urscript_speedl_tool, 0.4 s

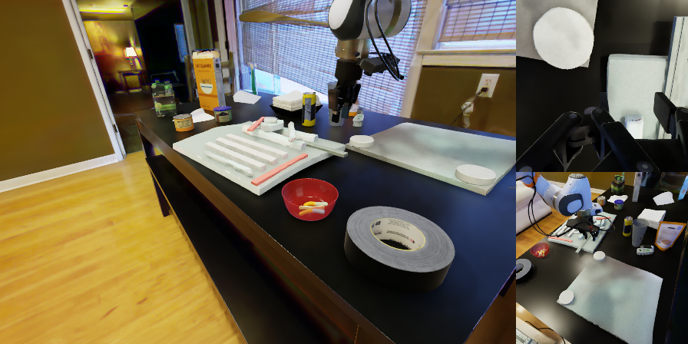R 246 217 773, -6 100 7, -75 0 -67, 48. Camera 337, -3 46 89, 100 6 0

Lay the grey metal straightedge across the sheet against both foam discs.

speedl(in_tool([-0.034, 0.074, 0.014, 0.00, -0.11, -0.01]), a=5)
rq_move(117)
